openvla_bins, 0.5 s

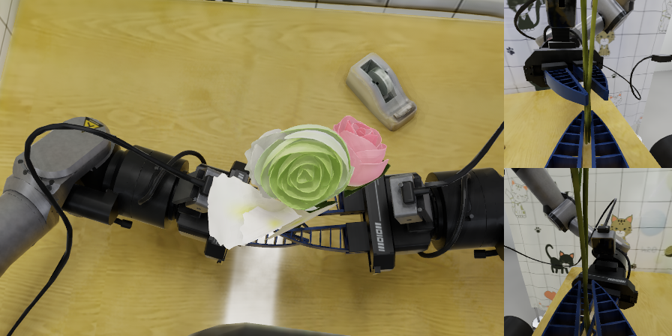R 39 63 701, -100 8 -2, -8 -96 27, 14. L 56 79 748, 95 30 -9, -31 91 -29, 8. Camera 920, 0 -30 -95

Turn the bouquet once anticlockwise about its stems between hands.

134 86 151 126 146 185 100 134 87 151 123 111 71 0
